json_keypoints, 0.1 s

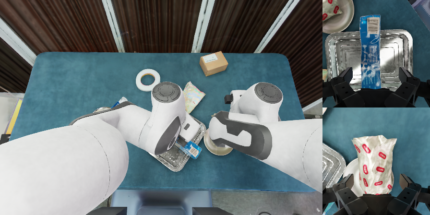R 409 -290 78, -1 0 -100, -1 -100 0, 85. L 368 -68 110, -10 -12 -99, -78 62 0, 85. Camera 199 -19 834, 37 1 -93, 0 -100 -1
{"right": {"points": [410.0, -289.4, 197.9, 409.5, -237.4, 77.7, 408.0, -342.4, 78.1]}, "left": {"points": [379.9, -53.6, 228.3, 326.8, -35.7, 110.0, 408.8, -101.1, 109.8]}}

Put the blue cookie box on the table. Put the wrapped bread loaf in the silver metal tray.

{"right": {"points": [413.5, -287.7, 196.7, 413.3, -235.3, 76.7, 413.5, -340.2, 76.8]}, "left": {"points": [386.7, -59.8, 217.5, 333.0, -42.5, 99.3, 413.2, -110.1, 99.5]}}
